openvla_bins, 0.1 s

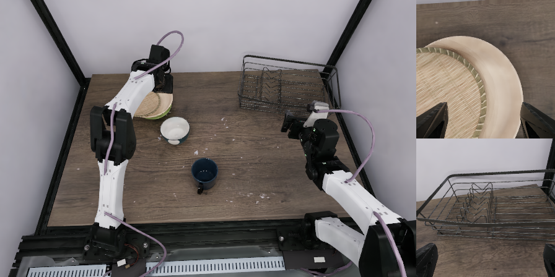R 307 -78 834, 3 -69 73, 99 11 7, 88. L -195 -206 1000, -12 -4 99, 99 2 12, 59. Camera 860, 1 -54 -84

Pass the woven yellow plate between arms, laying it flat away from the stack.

128 128 128 128 128 128 255 118 131 125 128 139 118 173
